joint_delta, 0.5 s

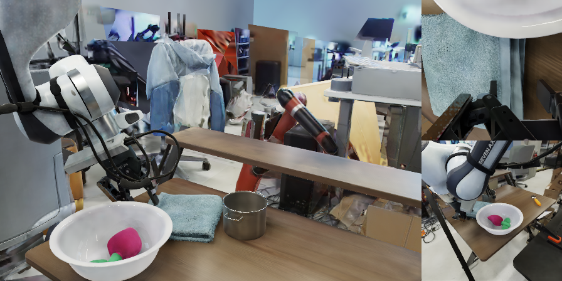R joints 25 58 9 -81 -46 130 33, 635 290 32, 21 -39 -90, -44 78 -44, 50. Camera 131 -270 425, 76 57 -31, 60 -80 0

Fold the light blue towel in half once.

R500509498507500505500450
